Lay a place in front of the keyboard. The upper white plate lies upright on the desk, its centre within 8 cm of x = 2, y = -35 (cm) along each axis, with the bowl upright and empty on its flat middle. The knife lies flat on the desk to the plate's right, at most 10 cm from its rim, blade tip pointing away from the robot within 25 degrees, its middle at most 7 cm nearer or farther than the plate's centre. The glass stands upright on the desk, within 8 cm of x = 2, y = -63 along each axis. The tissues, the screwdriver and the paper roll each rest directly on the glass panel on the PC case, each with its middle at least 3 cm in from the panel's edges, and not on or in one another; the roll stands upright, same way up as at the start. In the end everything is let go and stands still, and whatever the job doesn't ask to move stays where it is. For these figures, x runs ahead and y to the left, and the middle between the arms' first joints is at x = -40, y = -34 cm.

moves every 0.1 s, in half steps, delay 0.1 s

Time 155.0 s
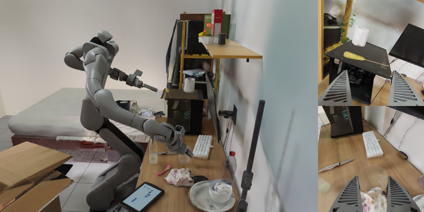C519 R536677560535571562588499452083e430598539 L497626706593536491504467406119e338561705

R475528567e464496484
R482518558
R477522565
R475526565
R484516538
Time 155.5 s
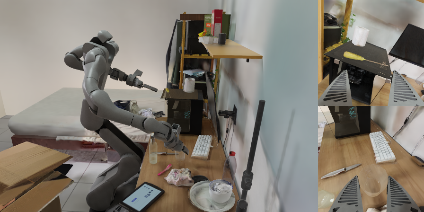C519 R531683577533571562589500454083e423599538 L497626706593536491504467406119e338561705

R489522527
R493528527
R487532531
R490524519
R493524511
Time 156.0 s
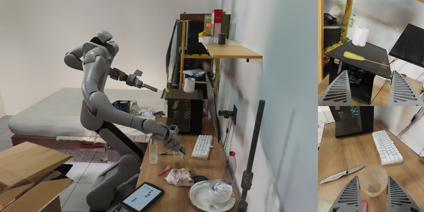C519 R530688583533571562588500453083e421601539 L497626706593536491504467406119e338561705

R494524505
R496520504
R500516504
R500514504
R504510504
